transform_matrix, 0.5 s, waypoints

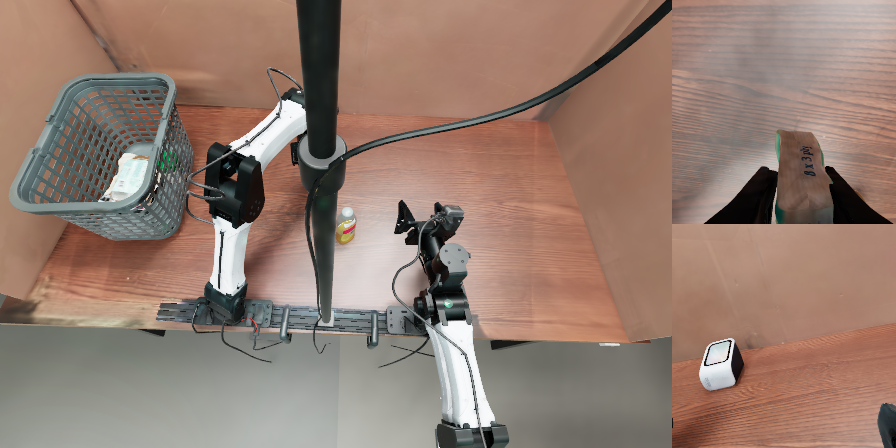R 244 -213 209, 99 17 0, 16 -94 -29, 99. L 388 62 148, 8 -3 -100, 15 -99 4, 19. Camera -159 -11 880, 45 0 -89, 4 -100 2
right matrix: 0.052 0.161 0.986 0.244 -0.289 -0.942 0.169 -0.213 0.956 -0.294 -0.002 0.209; gripper: 0.099
left matrix: 0.986 0.146 0.076 0.388 0.149 -0.988 -0.031 0.062 0.071 0.042 -0.997 0.148; gripper: 0.019

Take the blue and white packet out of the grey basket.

right matrix: 0.050 0.162 0.986 0.244 -0.289 -0.942 0.170 -0.213 0.956 -0.294 -0.001 0.209
left matrix: 0.997 0.029 0.068 0.406 0.030 -1.000 -0.010 -0.029 0.068 0.012 -0.998 0.091; gripper: 0.014
